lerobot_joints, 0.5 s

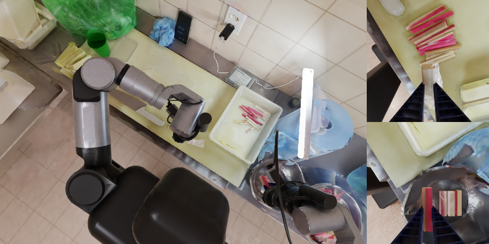R joints 75 -109 -80 -132 -107 57 -111, 286 -273 99, 17 29 -94, 87 -49 0, 16. L joints 69 159 88 -121 105 69 -63, 284 90 83, 0 1 -100, 94 -33 0, 17. Camera 134 15 962, 21 14 -97, 55 -83 0
{"right_j1.pos": 74.9, "right_j2.pos": -109.5, "right_j3.pos": -79.9, "right_j4.pos": -132.3, "right_j5.pos": -107.0, "right_j6.pos": 56.8, "right_j7.pos": -110.9, "right_grip.pos": 15, "left_j1.pos": 69.2, "left_j2.pos": 158.8, "left_j3.pos": 88.3, "left_j4.pos": -121.5, "left_j5.pos": 104.6, "left_j6.pos": 69.2, "left_j7.pos": -63.4, "left_grip.pos": 16}

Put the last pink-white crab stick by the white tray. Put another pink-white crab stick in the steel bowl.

{"right_j1.pos": 79.9, "right_j2.pos": -111.0, "right_j3.pos": -74.8, "right_j4.pos": -128.3, "right_j5.pos": -104.0, "right_j6.pos": 49.8, "right_j7.pos": -116.2, "right_grip.pos": 14, "left_j1.pos": 68.2, "left_j2.pos": 169.5, "left_j3.pos": 89.3, "left_j4.pos": -119.7, "left_j5.pos": 102.6, "left_j6.pos": 68.1, "left_j7.pos": -63.5, "left_grip.pos": 15}
